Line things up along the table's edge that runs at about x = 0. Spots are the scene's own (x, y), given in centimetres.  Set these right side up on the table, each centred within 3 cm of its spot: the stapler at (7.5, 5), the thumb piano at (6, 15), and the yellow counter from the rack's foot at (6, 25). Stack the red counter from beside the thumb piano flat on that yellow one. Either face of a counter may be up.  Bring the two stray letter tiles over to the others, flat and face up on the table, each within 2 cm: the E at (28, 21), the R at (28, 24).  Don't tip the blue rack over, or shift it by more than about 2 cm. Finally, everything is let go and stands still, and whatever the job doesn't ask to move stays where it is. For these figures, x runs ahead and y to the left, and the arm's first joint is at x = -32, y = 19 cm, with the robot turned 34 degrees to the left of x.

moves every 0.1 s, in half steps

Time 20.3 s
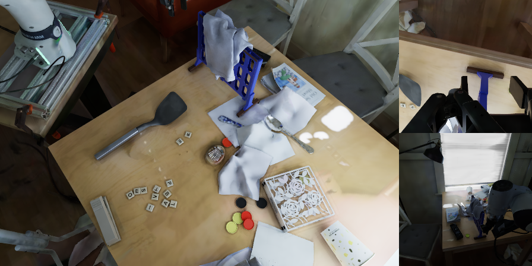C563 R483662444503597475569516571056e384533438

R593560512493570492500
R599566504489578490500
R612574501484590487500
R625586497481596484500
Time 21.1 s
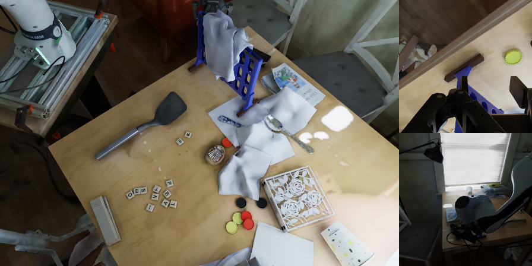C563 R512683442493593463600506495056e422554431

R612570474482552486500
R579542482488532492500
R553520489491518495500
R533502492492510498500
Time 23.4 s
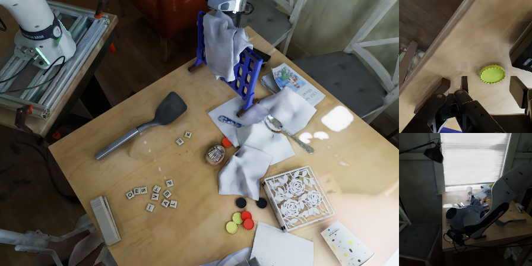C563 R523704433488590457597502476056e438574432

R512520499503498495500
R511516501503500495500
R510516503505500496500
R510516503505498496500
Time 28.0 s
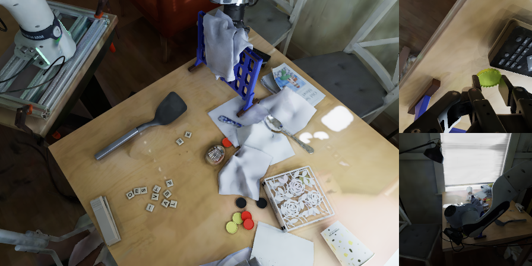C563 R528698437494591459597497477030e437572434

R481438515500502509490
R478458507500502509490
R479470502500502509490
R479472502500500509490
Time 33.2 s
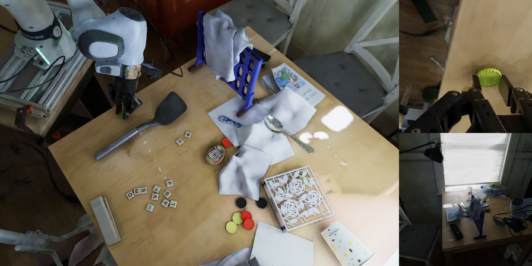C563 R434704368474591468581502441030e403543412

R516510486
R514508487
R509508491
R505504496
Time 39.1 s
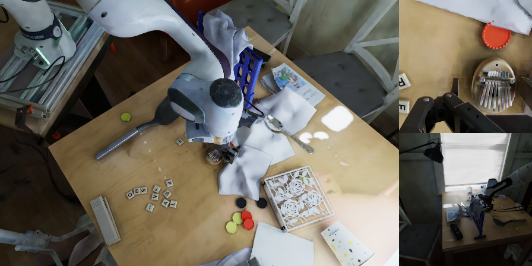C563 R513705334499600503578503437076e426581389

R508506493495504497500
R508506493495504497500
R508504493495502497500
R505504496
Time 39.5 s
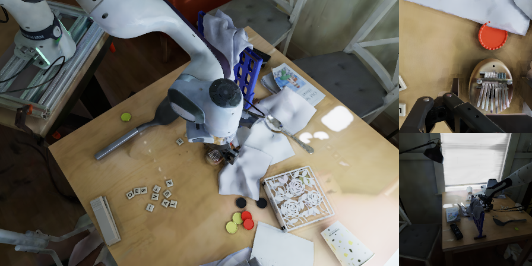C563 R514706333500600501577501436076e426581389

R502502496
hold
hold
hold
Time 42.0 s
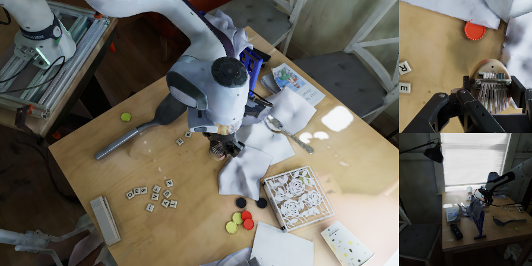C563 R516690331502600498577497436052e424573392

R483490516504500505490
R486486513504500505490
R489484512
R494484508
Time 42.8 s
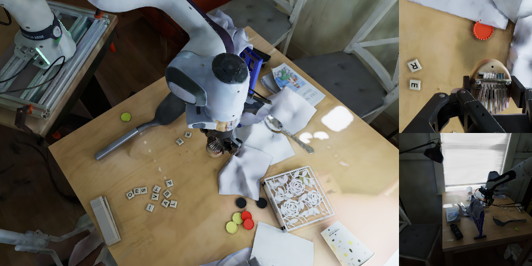C563 R514688333499600500577500436052e423571392

R501504498
R501504498
R504502497
R504502497
R504502497
R504502497
R504502497
R504502500
R504502500
R483502503501494498490
R462502508501490498490
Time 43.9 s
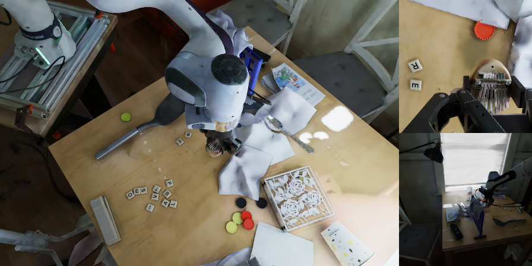C563 R513689333499600500577501436052e422571392

R418500516501476498490
R383496523499464497490
R344488533499448497490
R320482540496436498490
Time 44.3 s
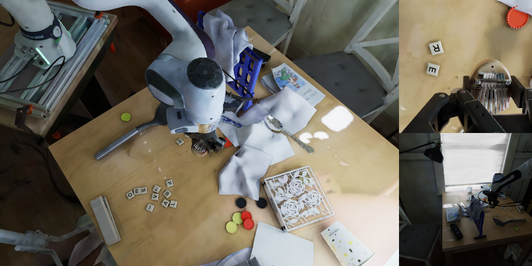C563 R500691335499600502586502449052e416564392

R305478548496426498490
R298478552495418497490
R297478554495414497490
R297478554495410497490
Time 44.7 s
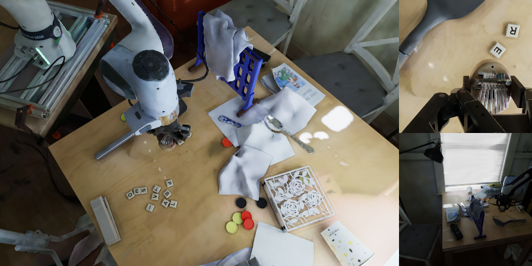C563 R473690340500600503599501485052e402550395

R300480553495408497490
R304480550495408497490
R305482548493412496490
R308482546493416496490
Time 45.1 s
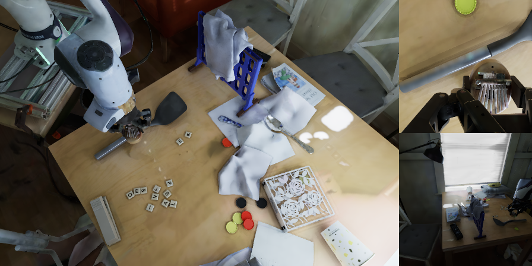C563 R446690346499600503596500528052e389541401

R315500545493424496490
R324516545495432497490
R366544537496448495490
R405564528496462495490
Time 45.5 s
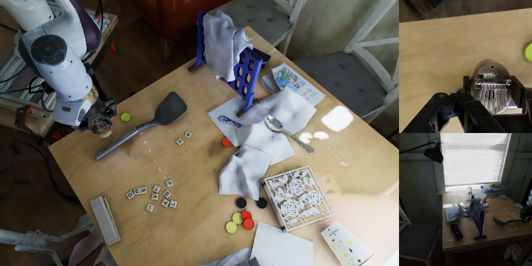C563 R422694352499600502583500556052e381537406

R450566515496476495490
R478562504495484497490
R496552495496490498490
R502542492496492498490
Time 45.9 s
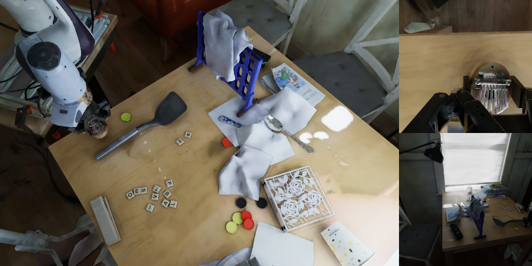C563 R416701354499600502579499562052e382540400

R505530491496496498490
R507522486
R505516485
R506514483
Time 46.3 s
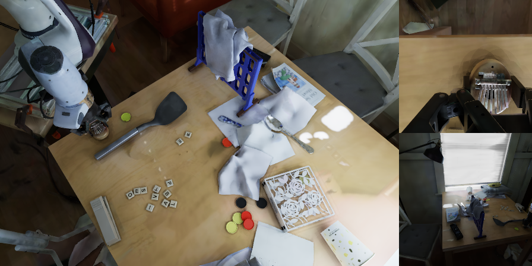C563 R416704355500600502578499562052e383541397

R505510485
R505510485
R507508486
R507506486
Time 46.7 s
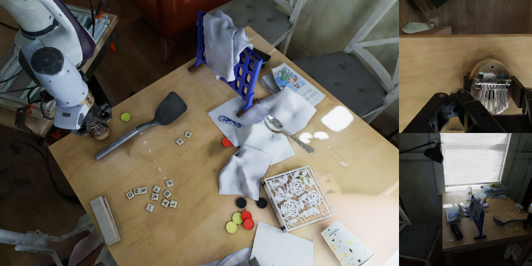C563 R416705355500600502578499562052e383542397

R506506488
R505506487
R504506488
R502504492
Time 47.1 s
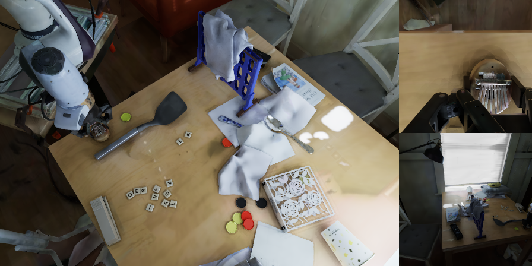C563 R417705353500600501578500563052e384542396

R502502496
hold
hold
hold
hold
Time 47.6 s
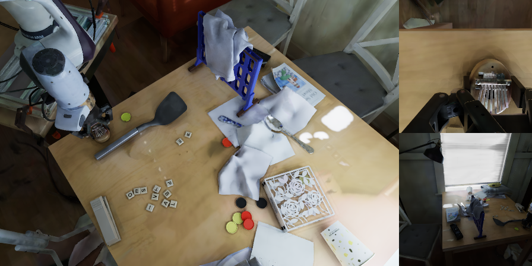C563 R417706353500600500578500563052e384543396

R500498500500500500521
R500498500500500500521
R500496500500500500521
R500496500500500500513
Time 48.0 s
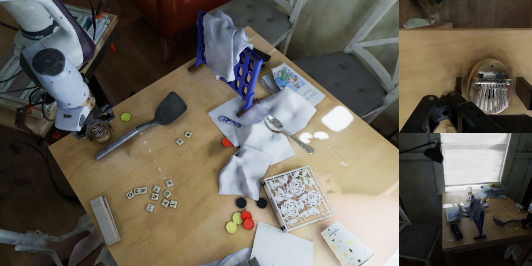C563 R417706353500600500578500563071e384543396

R499490502
R499482502
R499456502
R499430502
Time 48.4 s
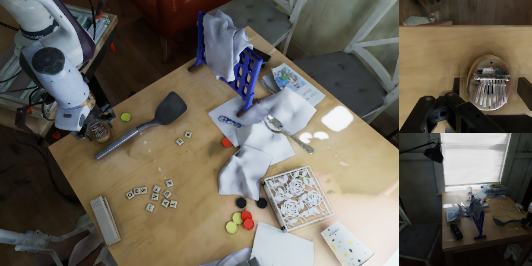C563 R418704352501600499578500563073e384542397

R525404504502490501479
R549384505501480503479
R595404504501462503482
R631430502503450504492
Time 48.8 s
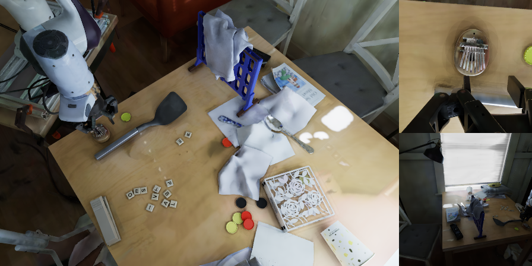C563 R428691351501600497571501570051e382537406

R656466499505438503500
R670492497507428504500
R674512490507420504500
R676524485509416505500
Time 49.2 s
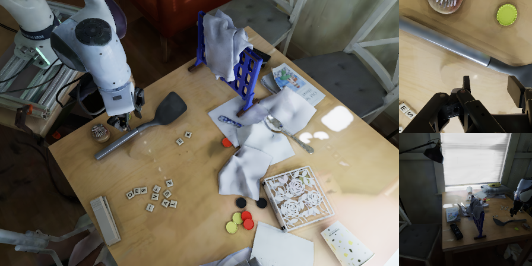C563 R453686351502600496543503590052e387539405

R678528481509412505500
R681528480508410506500
R685528480506412505500
R687526481506412505500
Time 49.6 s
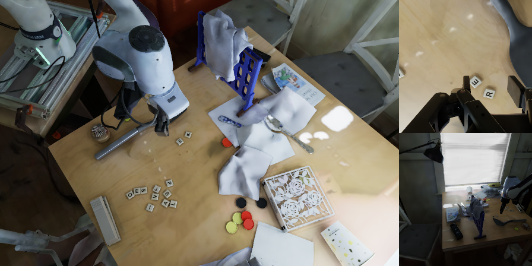C563 R479687349502600497501503600052e397549394

R690524480506416505500
R690524480507420504500
R682522478507430504500
R675524479507438504500e600630466
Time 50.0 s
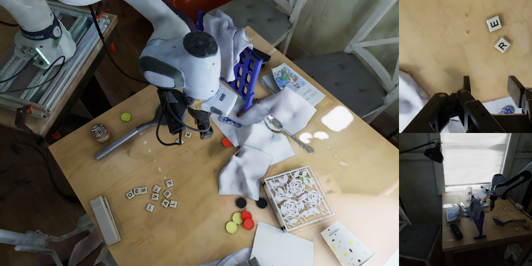C563 R504689347501600498465503594052e409562387

R644522482507454504500e590618478
R620518485505466503500
R578516488505478503500
R545510491505486503500
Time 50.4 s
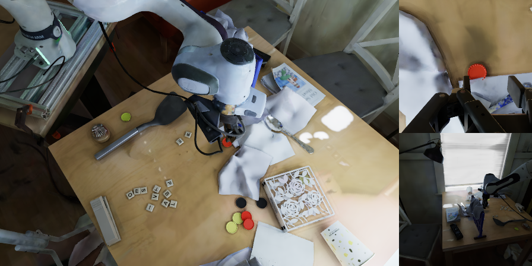C563 R520691345501600498451502587052e419574385

R522506493504490505500
R509502496503492504500
R505498498503492504500
R505498503503492504500
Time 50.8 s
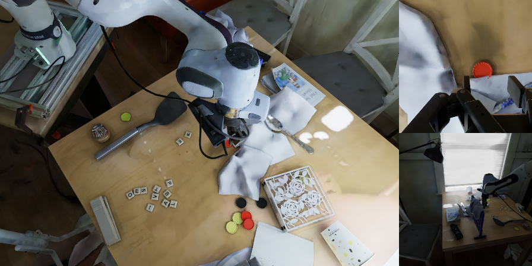C563 R522692344501600499450501586052e420576385

R504498505504494502500
R504500505
R503500504
hold
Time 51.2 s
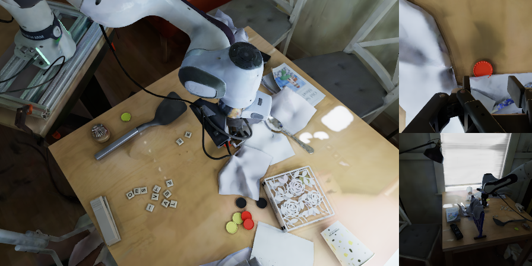C563 R522692344500600499447501585052e421577385

hold
R500498504
R500498504
hold
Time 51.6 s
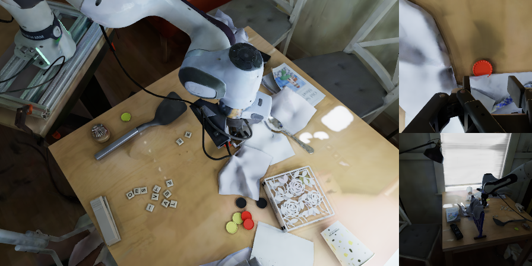C563 R522692344500600500448500585052e421578385

hold
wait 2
R498522499
R496544498
R496564498
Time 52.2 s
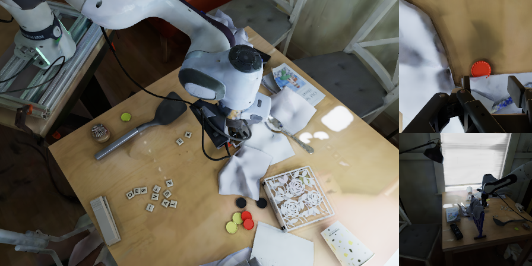C563 R522694345499600501448499585052e421579384

R500578496
R506570492
R512558490495500497500
R514540489493500496500
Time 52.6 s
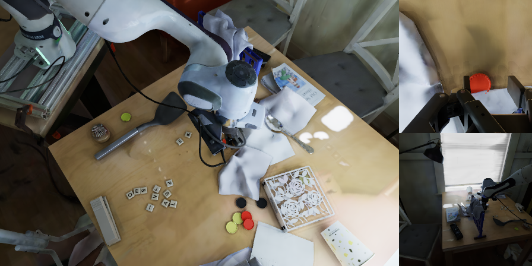C563 R520703346498600504449496586052e422583383

R517528489493498496500
R517520489493498496500
R515516488493498496500
R514514487493498496500
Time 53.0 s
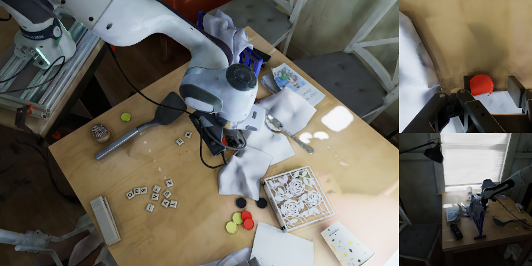C563 R521706346498600504449496586052e423585383

R512514486493498496500
R511512488491498495500
R511512488491498495500
R511510488491498495500
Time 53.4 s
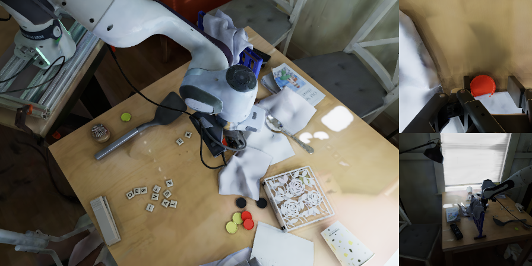C563 R521706346499600504449496586052e423586383

R508510488492498498500
R508510488492498498500
R508510488492498498500
R507510490493498496500
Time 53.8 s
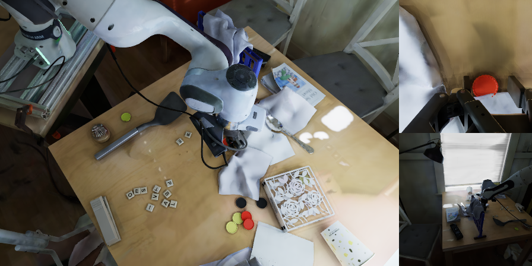C563 R522706345499600502447498585052e424586383

R505508494
R501508498
R497508501
R496508503
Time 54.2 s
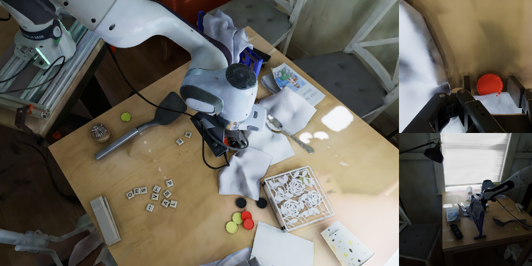C563 R523706344500600500447500585052e424586383

R496506503
R496506503
R496506503
R496506503
R496506503
R496506503
R496506503
R496502503
R496496503
R496496503500502500460
R496496503500502500460
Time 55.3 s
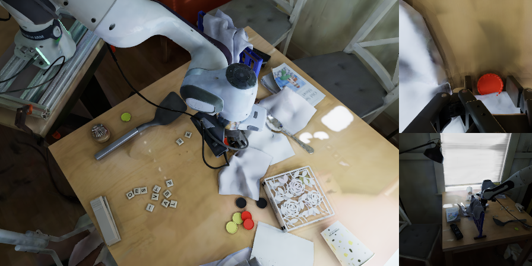C563 R523706344501600500447500585043e424586383

R496498503502502501460
R491494504501502503463
R491496504501502503470
R491496504501502503470
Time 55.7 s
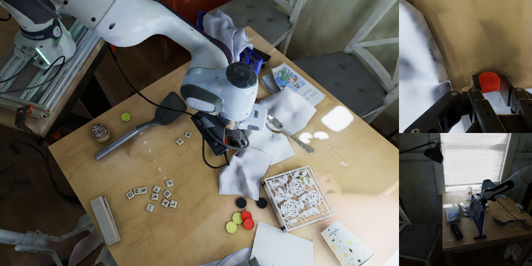C563 R523706344501600500448501585030e424585383

R491496504501502503470
R491496504
R491496504
R491496504
R491496504
R491496504
R491496504
R491496504
R491496504
R481488497
R473482491
R471440490
R473400491
R475378496
R475368510
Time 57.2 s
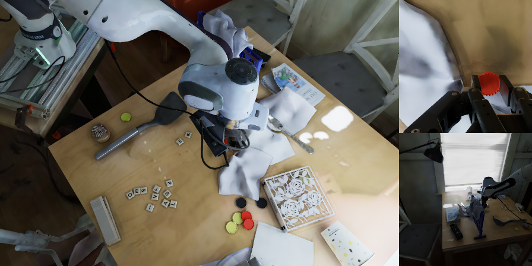C563 R523698340502600497449503586030e422582383

R472398519504498505490
R471430526507498504490
R470460527509498505490
R468476527511498505490
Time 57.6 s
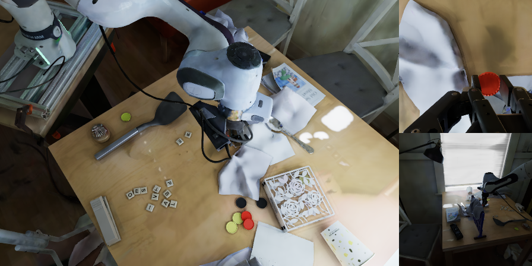C563 R523690339502600496448505585030e420577385

R472478524511498505490
R475476523509498505490
R479474519507498504490
R485478512
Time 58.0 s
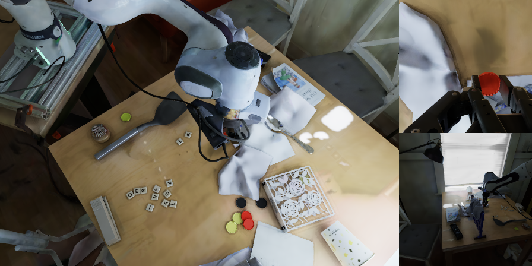C563 R520688342500600499448501586030e419575384

R491486509
R496496503
hold
R503506499
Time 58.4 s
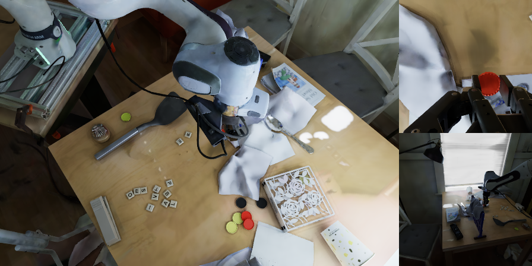C563 R519686343499600500448499585030e418573385

R504506497
R506504496
R506504496
R506504496
R506504496
R506504496
R506504496
R486504502
R464502509
R421502523499498497490
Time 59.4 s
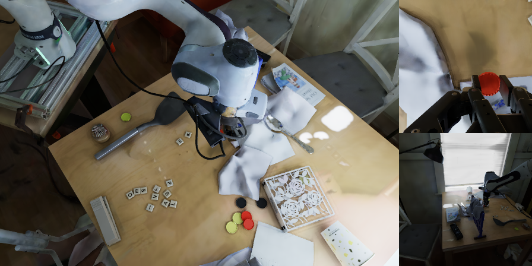C563 R517688343499600501448499585030e417572385

R383496535
R344488551498494499490
R316480561498492499490
R301476569497490501490
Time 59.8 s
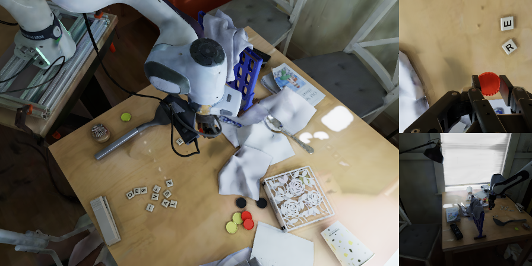C563 R500689347500600502446498584030e407562386

R294476574496490500490
R293476576496490500490
R293478576496490500490
R294480574496490500490
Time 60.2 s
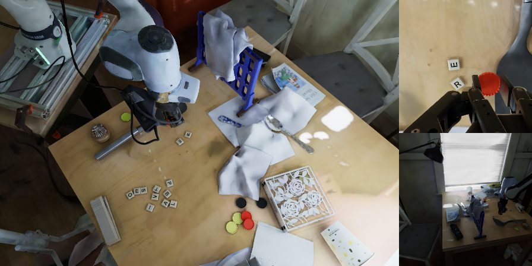C563 R474689356500600503442497581030e394548394

R295482571494490499490
R302498567494490499490
R305514565492492498490
R346542551492494498490
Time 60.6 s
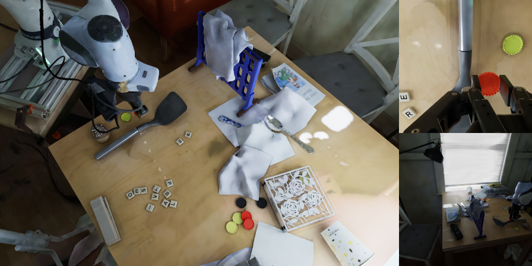C563 R448690364500600503439498579030e385539404

R383564539494496499490
R432566524494496499490
R469562513
R495550511
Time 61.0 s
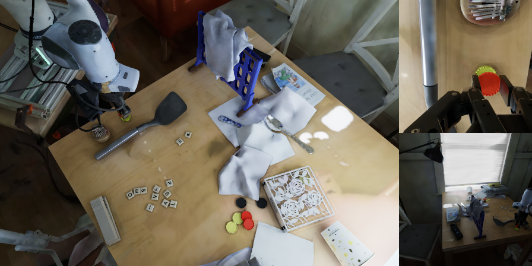C563 R436699367499600501437499577030e384539402

R505540512
R510530507
R511522501
R510516498
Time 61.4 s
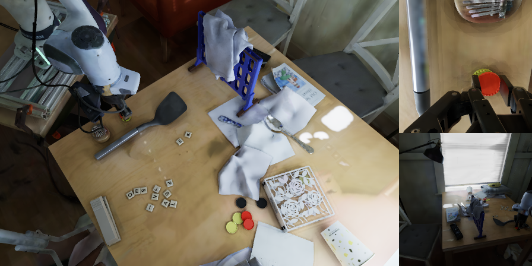C563 R436703369499600501437499577030e386542399

R510512498
R509510500
R509508500
R509506500
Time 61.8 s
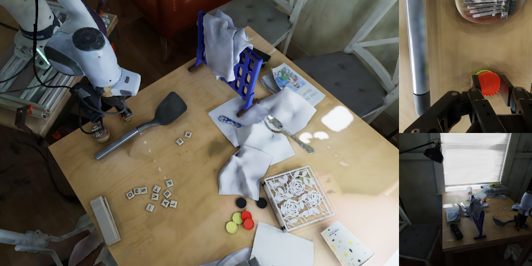C563 R436704368499600501437499577030e387542398

R509504500
R509504500
R506504501
R504504502
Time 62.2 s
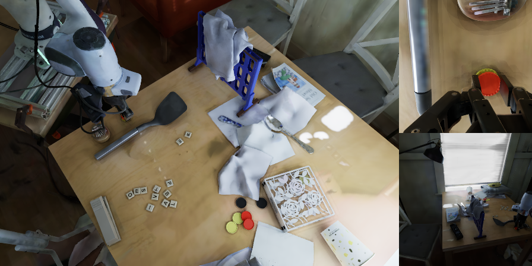C563 R437704369500600500437500578030e387543397

hold
hold
hold
hold
hold
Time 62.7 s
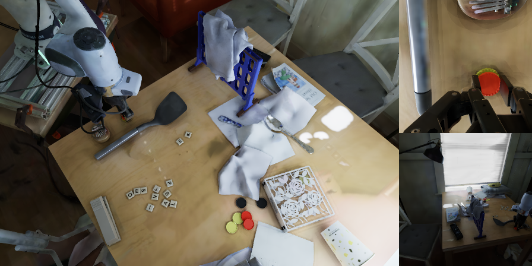C563 R437705369500600500437500578030e387543397

R498498499500500500526
R498498499500500500526
R498496499500500500526
R498496499500500500517
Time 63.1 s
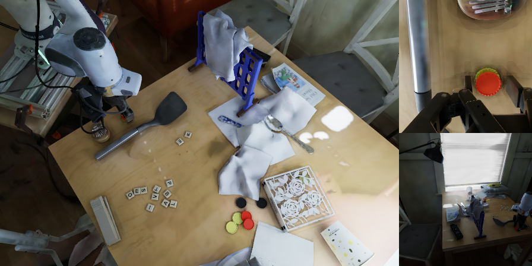C563 R437705369500600500437500578052e387543397

R498490499500500500508
R498482499
R498456499
R498430499
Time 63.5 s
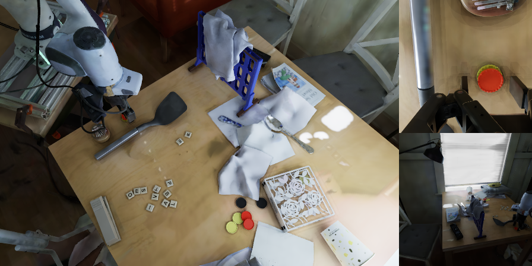C563 R439703368502600500438501578056e387542398

R524410483501498503488
R547400470499494506488
R584422453498492508491
R618448441499490506500
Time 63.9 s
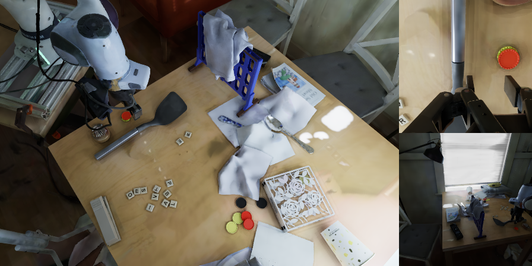C563 R448691363502600498437503577044e385539403

R639478434504490506500
R654502432506492505500
R654518432509494505500
R649528432509496505500
